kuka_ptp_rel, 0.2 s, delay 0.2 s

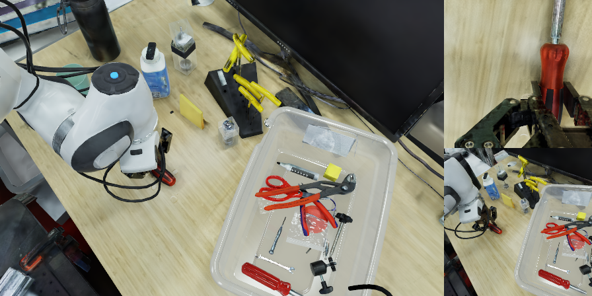R joints 23 17 -11 -145 12 163 84, 452 78 21, 0 0 -100, 100 10 0, 30. Camera 309 -282 813, 33 32 -89, 69 -72 0

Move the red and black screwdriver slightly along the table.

PTP_REL {A1 -0.04, A2 -0.08, A3 0.02, A4 0.12, A5 -0.01, A6 -0.10, A7 0.02}
GRIP(4.6)
